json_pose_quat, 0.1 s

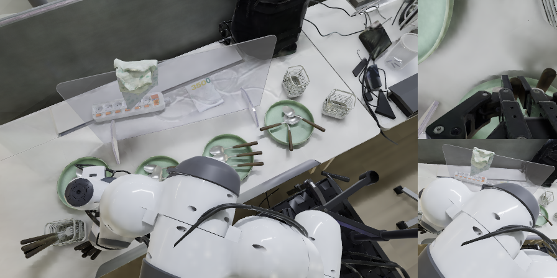R 462 430 61, 20 9 -98, -42 91 0, 15. Camera 138 173 1039, 34 -17 -92, -45 -89 0
{"arm": {"position": [0.462, 0.430, 0.061], "rotation": [0.107, -0.212, 0.971, 0.024], "gripper": 0.015}}

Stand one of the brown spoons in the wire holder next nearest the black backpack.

{"arm": {"position": [0.460, 0.397, 0.104], "rotation": [0.078, -0.164, 0.983, 0.013], "gripper": 0.000}}
